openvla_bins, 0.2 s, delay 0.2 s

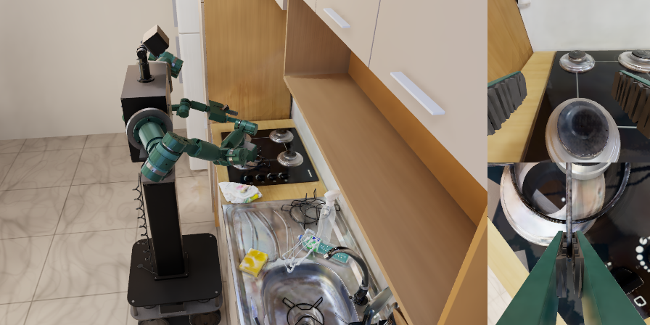R -2 1 2166, 8 57 81, 87 37 -34, 5. L -42 -251 2384, 91 23 33, 15 56 -81, 80. Camera 1273, 0 -83 -56

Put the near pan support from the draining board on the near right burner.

121 127 127 128 128 128 0 128 128 128 128 128 128 255
